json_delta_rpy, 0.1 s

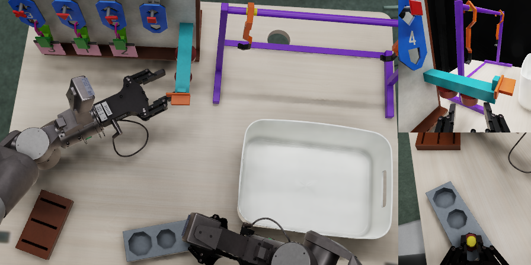R 202 29 37, 20 68 -70, 96 -29 0, 15. L 471 100 99, 51 -86 -1, -86 -51 1, 44. Camera 124 9 975, 28 2 -96, 7 -100 0

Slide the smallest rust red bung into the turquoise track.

{"right": {"position": {"x": 0.1, "y": 1.0, "z": 1.8}, "grip": 0.05}, "left": {"grip": 0.65}}
